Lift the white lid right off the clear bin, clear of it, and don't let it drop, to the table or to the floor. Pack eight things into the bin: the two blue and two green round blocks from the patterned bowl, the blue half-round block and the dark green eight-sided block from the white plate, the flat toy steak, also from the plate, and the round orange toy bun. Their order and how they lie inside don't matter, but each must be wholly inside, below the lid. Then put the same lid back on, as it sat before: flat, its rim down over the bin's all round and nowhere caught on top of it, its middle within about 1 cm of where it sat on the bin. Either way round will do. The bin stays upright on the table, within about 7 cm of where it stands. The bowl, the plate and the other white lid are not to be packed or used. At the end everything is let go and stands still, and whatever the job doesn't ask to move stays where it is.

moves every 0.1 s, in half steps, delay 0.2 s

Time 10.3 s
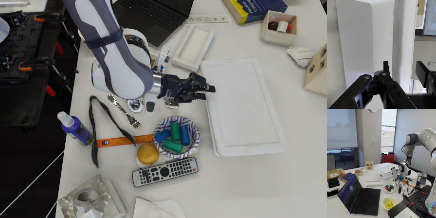C563 R538643337594534508534406502044e432516357

R501510506
R501510506
R499508504500496500460
R499504504500498500460
R499500502500500500460
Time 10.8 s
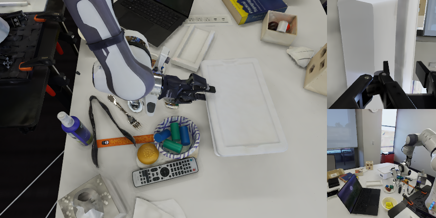C563 R539644337593535508534406503043e432516357

R500498500500500500468
R500496500500500500477
R497498500500500500481
R497500500500500500482
R497500500500500500482
